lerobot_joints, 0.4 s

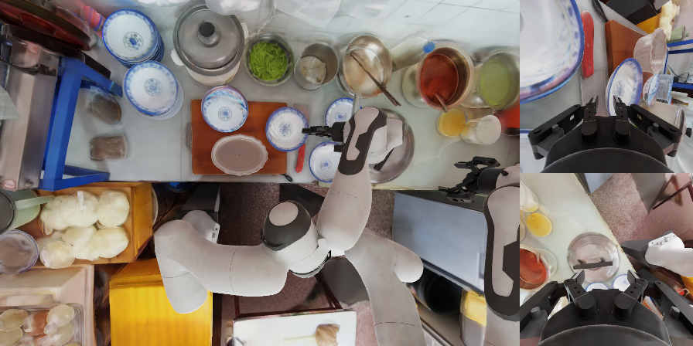R joints -22 -44 -14 -148 -10 104 51, 255 -508 350, -1 0 -100, -82 57 1, 85. L joints -77 57 30 -73 2 92 87, 407 -143 69, 4 67 -74, 7 73 68, 32. Camera 318 185 969, -9 -14 -99, 2 -99 14
{"right_j1.pos": -21.6, "right_j2.pos": -43.9, "right_j3.pos": -13.7, "right_j4.pos": -147.9, "right_j5.pos": -9.8, "right_j6.pos": 104.4, "right_j7.pos": 51.0, "right_grip.pos": 100, "left_j1.pos": -77.3, "left_j2.pos": 57.4, "left_j3.pos": 29.6, "left_j4.pos": -72.9, "left_j5.pos": 1.7, "left_j6.pos": 92.2, "left_j7.pos": 86.7, "left_grip.pos": 37}

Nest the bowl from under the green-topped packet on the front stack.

{"right_j1.pos": -21.6, "right_j2.pos": -43.9, "right_j3.pos": -13.7, "right_j4.pos": -147.9, "right_j5.pos": -9.8, "right_j6.pos": 104.4, "right_j7.pos": 51.0, "right_grip.pos": 100, "left_j1.pos": -78.2, "left_j2.pos": 55.2, "left_j3.pos": 29.9, "left_j4.pos": -76.5, "left_j5.pos": 1.9, "left_j6.pos": 95.1, "left_j7.pos": 86.5, "left_grip.pos": 0}
